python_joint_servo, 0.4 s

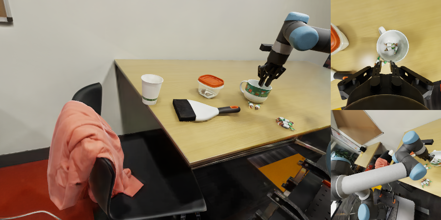R joints -230 -59 96 -134 -90 -23, 525 -427 123, 7 -10 -99, -46 -89 5, 27. Camera 191 536 421, 60 -61 -51, -63 -76 16
arm.servo_j([-4.022, -1.028, 1.670, -2.336, -1.575, -0.406])
arm.gripper.move(0.027)

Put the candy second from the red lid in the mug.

arm.servo_j([-4.015, -1.189, 2.014, -2.641, -1.572, -0.037])
